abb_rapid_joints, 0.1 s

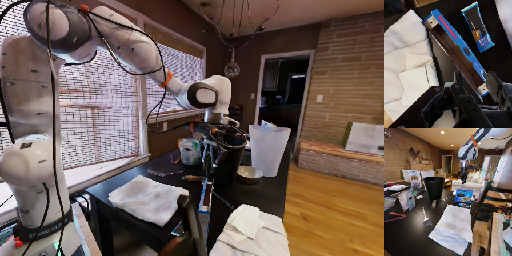R joints -8 5 -19 -119 -2 116 -19, 466 -246 252, -15 0 -99, 11 99 -2, 38. Camera 1 -601 537, 70 68 -21, 70 -71 2
MoveAbsJ [-8.1,5.1,-18.5,-118.7,-2.4,116.4,-19.0], vmax, fine, tool0;
g_MoveTo 37.7;

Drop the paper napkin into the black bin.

MoveAbsJ [-10.0,11.8,-19.0,-113.6,0.4,118.4,-23.5], vmax, fine, tool0;
g_MoveTo 38.4;
